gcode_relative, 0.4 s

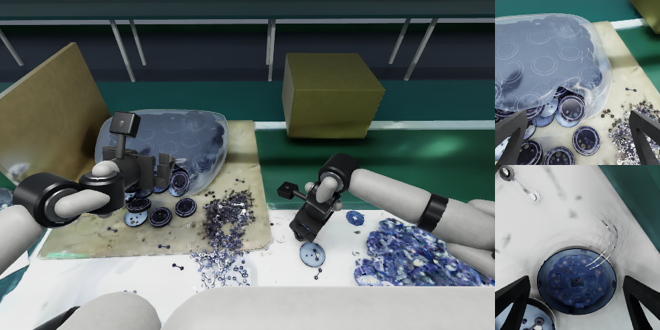R 409 -102 18, 6 8 -99, 76 -65 -1, 80. L 455 273 236, 85 -18 -50, -20 -98 0, 89. Base. Camera 65 59 622, 69 0 -72, 0 -100 0

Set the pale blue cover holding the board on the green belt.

T1 G91 G1 X-0.3 Y0.4 Z-2.7 A-0.1 B-0.1 C0.4 S52.4
